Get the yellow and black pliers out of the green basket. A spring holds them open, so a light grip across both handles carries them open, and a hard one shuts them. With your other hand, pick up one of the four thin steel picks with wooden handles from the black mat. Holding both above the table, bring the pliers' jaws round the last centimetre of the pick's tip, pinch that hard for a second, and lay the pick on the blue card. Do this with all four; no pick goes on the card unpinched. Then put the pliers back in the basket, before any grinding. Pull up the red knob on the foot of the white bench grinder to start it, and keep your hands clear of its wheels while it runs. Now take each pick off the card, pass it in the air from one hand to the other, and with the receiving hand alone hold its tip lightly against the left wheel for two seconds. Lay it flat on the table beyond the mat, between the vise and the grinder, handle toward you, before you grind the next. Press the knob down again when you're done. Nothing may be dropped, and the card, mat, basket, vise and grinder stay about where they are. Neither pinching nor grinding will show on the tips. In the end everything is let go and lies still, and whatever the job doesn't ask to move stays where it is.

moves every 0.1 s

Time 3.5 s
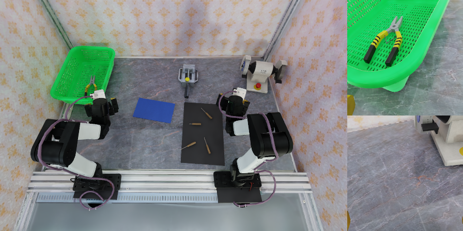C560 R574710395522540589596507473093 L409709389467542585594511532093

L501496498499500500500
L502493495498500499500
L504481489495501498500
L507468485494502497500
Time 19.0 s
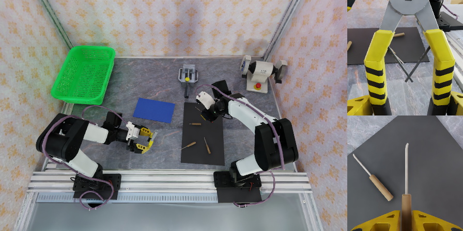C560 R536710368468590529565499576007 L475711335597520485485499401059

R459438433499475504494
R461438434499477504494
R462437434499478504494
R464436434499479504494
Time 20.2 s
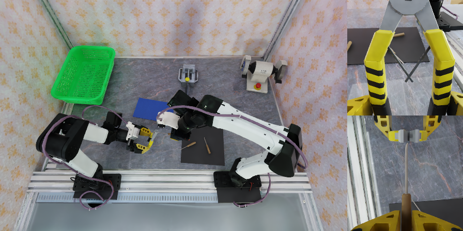C560 R499683331457590504515503599008 L475711335597520485485499401059

R494480506504501506494
R495481505504500506494
R494481505504500506494
R494481505504500506494
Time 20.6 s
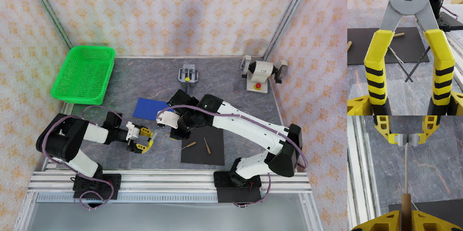C560 R499681331456590505515502599008 L475711335597520485485499401059

R495483504503500505494
R497488503503500504494
R499493502502500503494
R501496501
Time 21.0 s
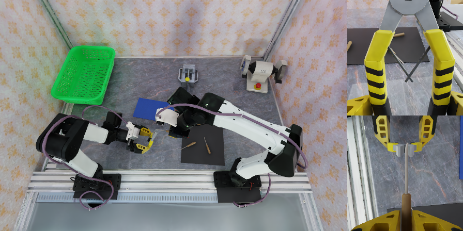C560 R498679332453588506515501599008 L475711335597520485485499401059

R501496501
R501497500
hold
hold
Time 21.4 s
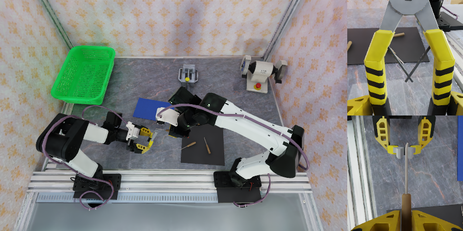C560 R498677332452587507515500599008 L475711335597520485485499401059

hold
R501502500
R501502500
R501502499
R501502499
R501502499
R501502499
R501502499
R501502499
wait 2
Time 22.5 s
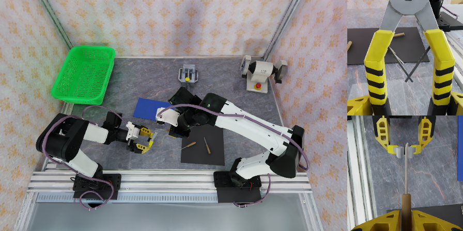C560 R498678332452587507515500599008 L475711335597520485485499401059

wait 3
R499503499499500499493
R498506498499499498494
R497508497498499497494
R496511497498499496493
R496510498498499496494
R496510498498499496494
R497510499498499496494
R497509499498500496494
R497509499498500497494
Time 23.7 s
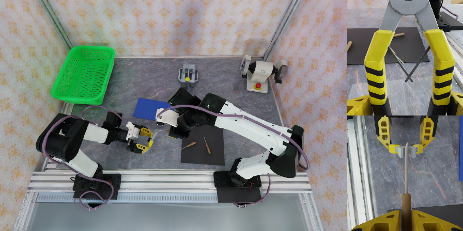C560 R497678331452588506514501599008 L475711335597520485485499401059

R497509499498500497494
R498508500498500497494
R499505500
hold
